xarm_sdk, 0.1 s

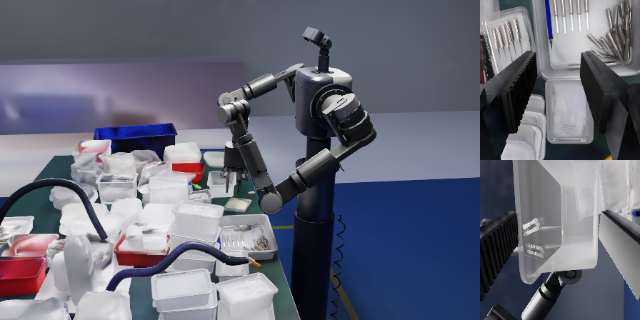R 399 7 235, 35 91 22, -1 24 -97, 59. L 387 247 289, 8 -25 -97, -99 11 -11, 34. Camera 523 1775 962, -10 -93 -34, -99 11 0
right.set_servo_cartesian([399.0, 6.7, 235.0, -77.2, 5.2, -19.9])
right.set_gripper_position(669)
left.set_servo_cartesian([386.9, 247.5, 288.7, -173.4, -13.7, -97.9])
left.set_gripper_position(386)

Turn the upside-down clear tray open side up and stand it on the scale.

right.set_servo_cartesian([398.9, 6.7, 235.0, -77.3, 5.2, -19.9])
right.set_gripper_position(582)
left.set_servo_cartesian([374.0, 154.2, 297.5, -170.3, -24.9, -102.5])
left.set_gripper_position(380)
